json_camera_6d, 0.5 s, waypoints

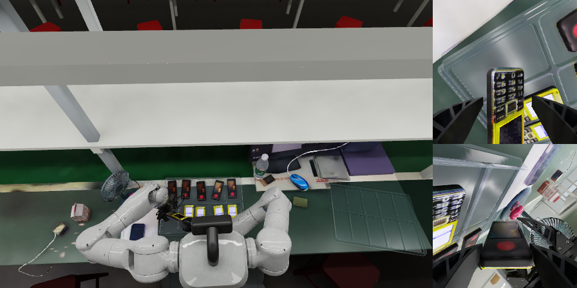R -177 404 1279, -84 -17 52, -53 0 -85, 55. L -245 386 1312, 16 62 76, 46 -73 50, 69. Camera 1391, 1 -56 -83
{"right": {"position": [-0.177, 0.404, 1.279], "rotation": [-0.138, 0.986, 0.092, -0.531, 0.005, -0.847], "gripper": 0.055}, "left": {"position": [-0.245, 0.386, 1.312], "rotation": [-0.875, -0.270, 0.401, 0.457, -0.733, 0.504], "gripper": 0.069}}

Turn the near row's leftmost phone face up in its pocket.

{"right": {"position": [-0.179, 0.405, 1.277], "rotation": [0.296, 0.657, 0.693, -0.447, 0.736, -0.507], "gripper": 0.044}, "left": {"position": [-0.245, 0.387, 1.312], "rotation": [-0.876, -0.266, 0.401, 0.456, -0.725, 0.516], "gripper": 0.044}}
